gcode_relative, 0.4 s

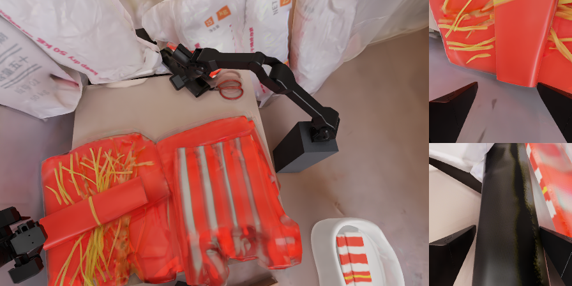R 616 -324 435, 58 -11 -81, -19 -98 0, 86. L 522 437 551, 37 -10 -92, -82 42 -38, 86. Camera 133 65 1184, 22 -27 -94, -78 -63 -1

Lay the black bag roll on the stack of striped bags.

T1 G91 G1 X2.1 Y-1.2 Z-4.4 A0.2 B0.1 C-0.2 S29.4
T2 G91 G1 X0.0 Y0.0 Z0.0 A0.0 B0.0 C0.0 S86.0
